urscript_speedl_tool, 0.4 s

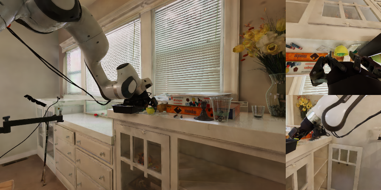R 48 121 879, 43 70 57, -80 0 60, 76. Camera 152, 0 4 100, 100 1 0

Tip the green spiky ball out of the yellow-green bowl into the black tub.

speedl(in_tool([-0.002, 0.000, 0.001, 0.00, -0.01, -0.01]), a=5)
rq_move(163)
